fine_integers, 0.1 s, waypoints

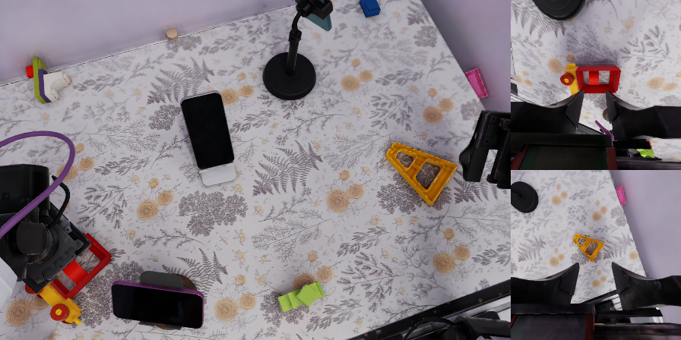R 262 -413 191, 65 -25 -72, -36 -93 0, 71. L 331 269 84, 22 26 -94, 50 -86 -12, 45. Camera 150 -6 772, 32 -10 -94, -31 -95 0
26197,-41312,19086,27499,-5171,11064,7070,33136,26918,8372,-28222,-7386,-4153,4486

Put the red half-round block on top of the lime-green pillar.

26246,-41328,19157,27436,-5172,11074,7084,32987,27302,7850,-27900,-7450,-3928,4538
